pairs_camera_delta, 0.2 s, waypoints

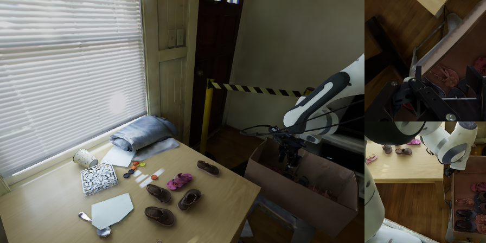R 494 212 859, -10 91 40, 2 -40 92, 63. Camera 754, 3 -85 -52

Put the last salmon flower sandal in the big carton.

position x=-37 y=+0 z=-11 rotation rx=+2.2 ry=-3.3 rz=-0.8 grip=-1
